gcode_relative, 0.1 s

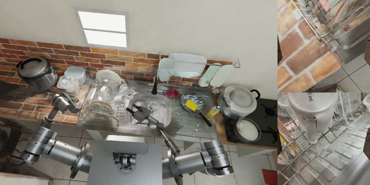R 455 32 108, 53 84 -12, 69 -51 -52, 78. L 372 433 251, 32 -1 -95, -65 -73 -21, 78. Camera -124 -40 1328, 51 1 -86, 6 -100 3

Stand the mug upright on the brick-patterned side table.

T1 G91 G1 X-5.3 Y5.8 Z-2.9 A0.6 B1.3 C-0.2 S78.0
